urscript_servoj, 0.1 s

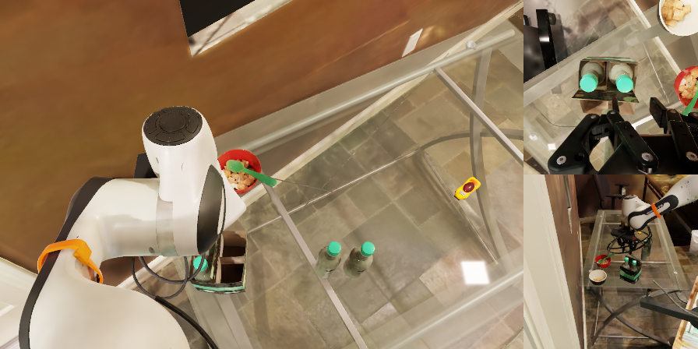R joints 3 2 -2 -126 -1 128 93, 536 7 211, -1 1 -100, 100 -1 -1, 46. Camera 266 -104 958, 45 1 -89, 2 -100 -1
servoj([0.0519, 0.0372, -0.0385, -2.2001, -0.0113, 2.2396, 1.6177])
rq_move(121)

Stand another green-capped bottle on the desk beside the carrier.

servoj([0.0640, 0.0196, -0.0278, -2.2175, -0.0237, 2.2419, 1.6478])
rq_move(120)
